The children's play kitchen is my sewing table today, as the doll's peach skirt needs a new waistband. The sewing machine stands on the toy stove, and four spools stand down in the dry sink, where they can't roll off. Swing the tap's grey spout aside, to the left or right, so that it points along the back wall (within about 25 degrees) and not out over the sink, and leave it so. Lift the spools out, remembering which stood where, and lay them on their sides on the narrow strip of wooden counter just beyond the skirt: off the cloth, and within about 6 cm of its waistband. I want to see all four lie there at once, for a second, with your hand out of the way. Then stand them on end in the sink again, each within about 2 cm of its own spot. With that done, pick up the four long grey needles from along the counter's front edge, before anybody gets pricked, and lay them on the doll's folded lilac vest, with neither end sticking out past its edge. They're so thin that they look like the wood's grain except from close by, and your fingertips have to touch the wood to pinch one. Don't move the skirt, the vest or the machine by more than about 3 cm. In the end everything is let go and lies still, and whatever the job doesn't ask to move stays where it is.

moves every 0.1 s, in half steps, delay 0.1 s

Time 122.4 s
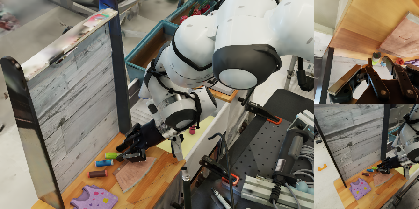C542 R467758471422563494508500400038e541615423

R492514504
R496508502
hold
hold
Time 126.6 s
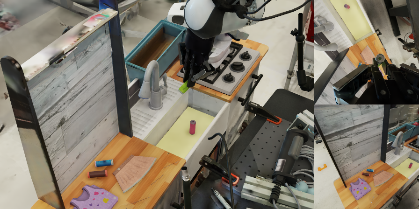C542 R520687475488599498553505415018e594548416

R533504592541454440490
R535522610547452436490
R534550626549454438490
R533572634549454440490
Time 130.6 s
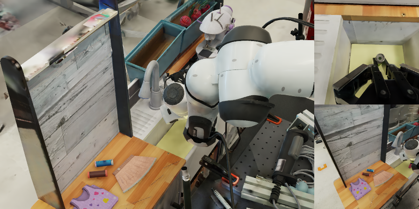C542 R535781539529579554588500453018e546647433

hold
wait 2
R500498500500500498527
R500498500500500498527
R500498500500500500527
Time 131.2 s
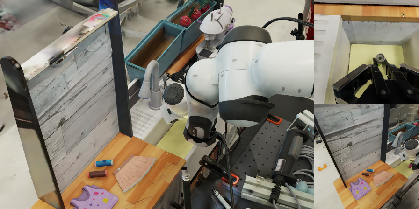C542 R536781539529579554588500453022e546647433

R500498500500500500518
R500498500500500500510
hold
hold
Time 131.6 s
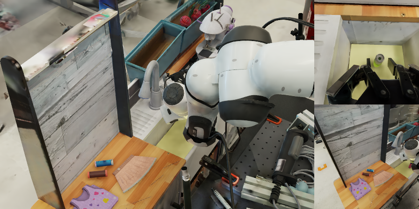C542 R536781539529579554588500453045e546647433

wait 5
R500480500
R500462500
R502440498
R508422496
R523392483
R538370470
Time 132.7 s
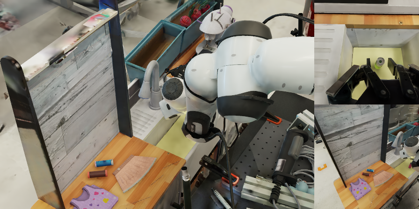C542 R535775541529579554588501452045e545642432

R539352444496498498500
R538342422492498498500
R519338391488500497500
R505338368484500497500
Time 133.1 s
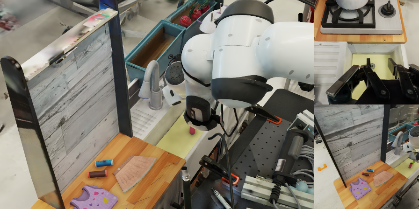C542 R538757538530578554587500451045e542626427

R495338352480502499500
R494340343478504497500
R492344339474508501500e553316397
R492350341472510505500e571322405
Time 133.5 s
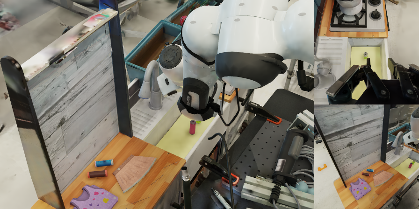C542 R534736521531581550586498449045e542603414

R484362337465518518500
R478376333458526530500
R472398336450536546500
R466414342445542557500
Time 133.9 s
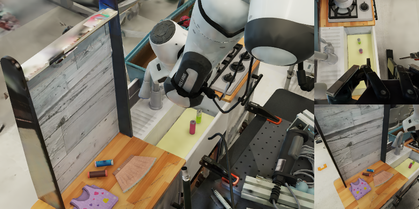C542 R528717500529588536581497442045e552581404

R465436356443546565500
R461454366442546571500
R456470384444548573500
R453476404452548576500
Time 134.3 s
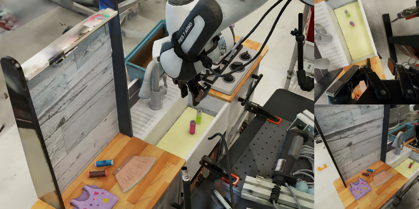C542 R521710480506600506564501423045e567563411

R450486425460544570500
R464490452475532553500
R462498458478532549500
R473502471486524533500
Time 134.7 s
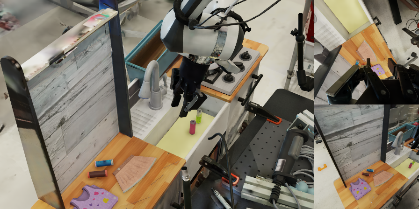C542 R512709469472595486544500410045e575558422

R450518467484526541500e481516517
R455518478488518531500
R425534478484524543500
R392562493486524543500
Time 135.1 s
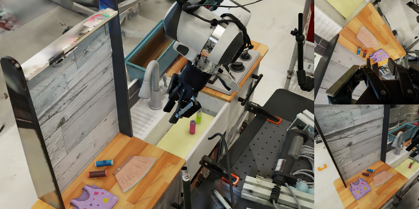C542 R505709463452586482532498405045e575559424

R365588507488524545500
R354612527496518538500
R350628537502514530500
R362642537505510522500e379662516
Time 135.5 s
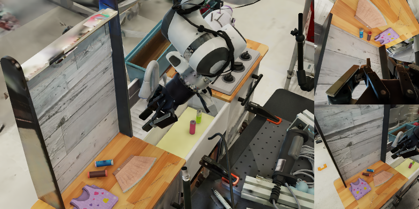C542 R485715461431569481522495402045e565569428

R372648534505508518500e390668504
R407652525507506512500
R435652521510504506500
R467616518510502500500
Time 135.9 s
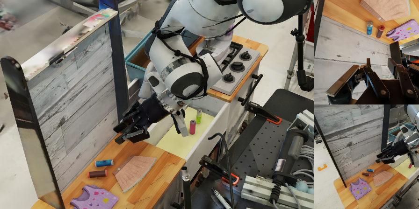C542 R467731464423561483518496402045e551588431

R485578517510502499500e465574482
R495542516510502499500e479542481
R499522514508502498500
R503514510508502498500
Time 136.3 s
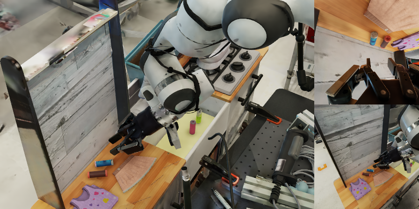C542 R464742464422560484518497402045e546599431

R507516510506502498500
R510518506506502496500
R510516502
R506512500
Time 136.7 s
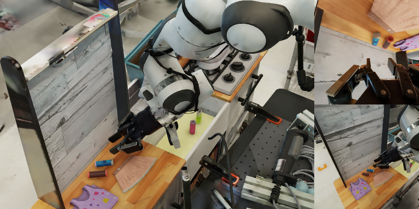C542 R464743465422561486517499402045e546600429

R502506502
hold
R500498504
hold
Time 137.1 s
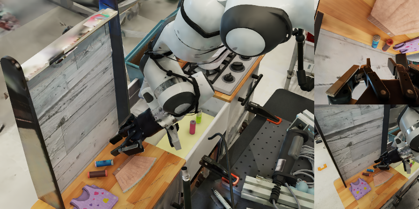C542 R464744465422562486518500402045e545601429

hold
hold
hold
hold
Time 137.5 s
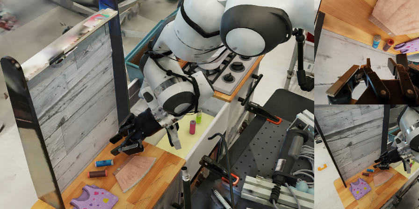C542 R464744466423562486517500402045e545601429

hold
hold
R492520496500500500494
R482544493500500500494
R474564491500500500495
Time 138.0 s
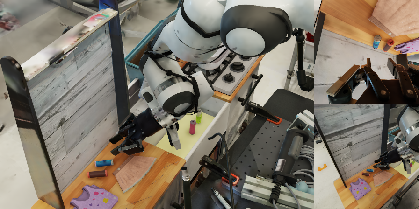C542 R464744466423562487517500401041e545602428

R472580491e475586479
R474578493e475586473
R474570495
R474556497
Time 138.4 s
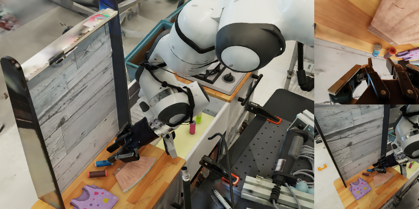C542 R461753464423562487517501401038e543609427

R476544501
R482528507e491546480
R490518509e493532482
R492510506
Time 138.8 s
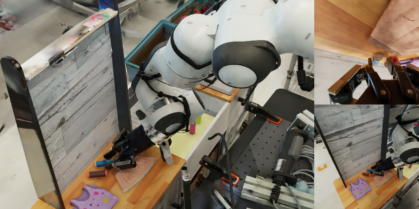C542 R459759464423563488518502402038e541616425

R492506500494502502500
R494504500494502502500
R496504500494502502500
R498504500494500502500
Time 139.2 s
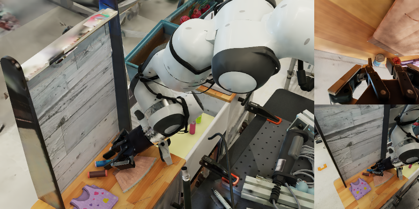C542 R458759464423563488517502401038e541617424

hold
hold
hold
hold
